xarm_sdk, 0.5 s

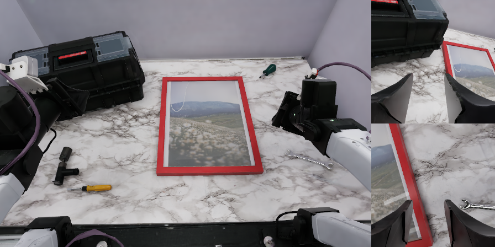R 311 -307 139, 77 -12 -62, -30 -93 -19, 44. L 317 271 268, 98 -17 -10, -12 -93 34, 45. Camera -115 0 707, 60 -1 -80, -3 -100 -1
right.set_servo_cartesian([310.9, -306.5, 139.4, -162.8, -49.5, -31.2])
right.set_gripper_position(442)
left.set_servo_cartesian([317.3, 271.4, 267.7, 106.7, -69.0, 64.6])
left.set_gripper_position(452)

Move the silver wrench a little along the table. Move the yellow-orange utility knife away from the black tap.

right.set_servo_cartesian([255.0, -357.8, 108.2, -177.4, -42.9, 28.1])
right.set_gripper_position(387)
left.set_servo_cartesian([184.2, 275.7, 224.8, 180.6, -63.2, -41.7])
left.set_gripper_position(431)
